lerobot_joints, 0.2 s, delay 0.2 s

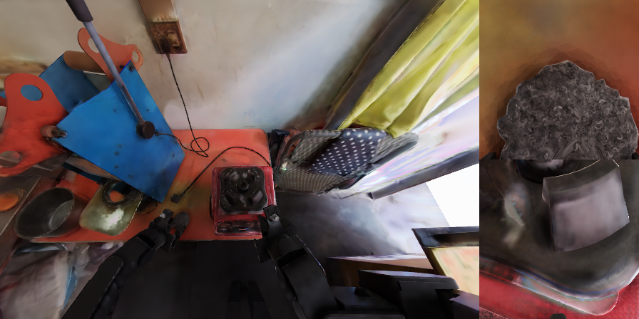R joints 1 27 87 -126 14 -64 58, 287 -34 926, 69 31 -65, 38 -92 -3, 0. L joints -33 -25 0 95 10 -24 -22, 296 270 738, 52 -29 -80, -49 -87 0, 62. Torso joints 21. Base. Camera 219 26 1381, 50 0 -86, 0 -100 0
{"right_j1.pos": 1.2, "right_j2.pos": 26.9, "right_j3.pos": 86.6, "right_j4.pos": -126.1, "right_j5.pos": 13.8, "right_j6.pos": -63.5, "right_j7.pos": 57.6, "right_grip.pos": 0, "left_j1.pos": -32.7, "left_j2.pos": -24.8, "left_j3.pos": 0.4, "left_j4.pos": 95.0, "left_j5.pos": 10.4, "left_j6.pos": -23.8, "left_j7.pos": -22.4, "left_grip.pos": 62, "t1.pos": 21.1, "forward.pos": 0.0, "left.pos": 0.0, "turn_left.pos": 0.0}

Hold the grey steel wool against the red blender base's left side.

{"right_j1.pos": 1.0, "right_j2.pos": 28.1, "right_j3.pos": 86.6, "right_j4.pos": -125.0, "right_j5.pos": 13.6, "right_j6.pos": -63.0, "right_j7.pos": 58.1, "right_grip.pos": 0, "left_j1.pos": -32.2, "left_j2.pos": -25.2, "left_j3.pos": 0.2, "left_j4.pos": 96.8, "left_j5.pos": 11.1, "left_j6.pos": -25.2, "left_j7.pos": -24.2, "left_grip.pos": 59, "t1.pos": 21.1, "forward.pos": 0.1, "left.pos": 0.0, "turn_left.pos": 0.0}
